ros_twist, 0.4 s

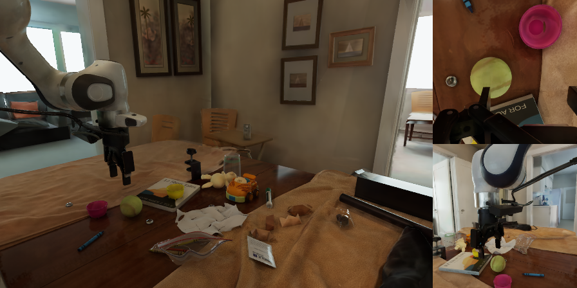R 471 289 100, -2 -1 -100, -5 100 -1, 88. Camera 207 -453 415, 64 72 -26, 75 -66 -1

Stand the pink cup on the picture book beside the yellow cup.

twist: {linear: {x: -0.103, y: 0.036, z: -0.060}, angular: {x: 0.01, y: 0.00, z: -0.06}}
gripper: {position: 0.088}
